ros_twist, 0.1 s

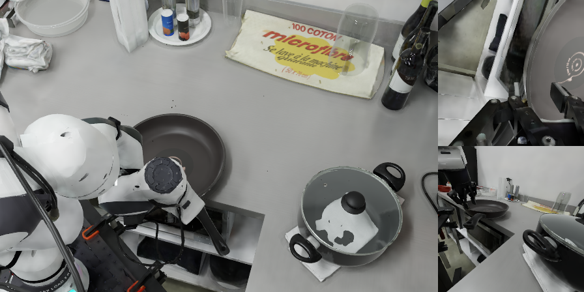R 330 -28 88, 22 30 -93, 59 72 37, 44. Camera 7 -547 1151, 40 43 -81, 73 -68 1

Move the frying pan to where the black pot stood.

twist: {linear: {x: -0.006, y: -0.002, z: 0.022}, angular: {x: 0.03, y: 0.05, z: 0.03}}
gripper: {position: 0.044}
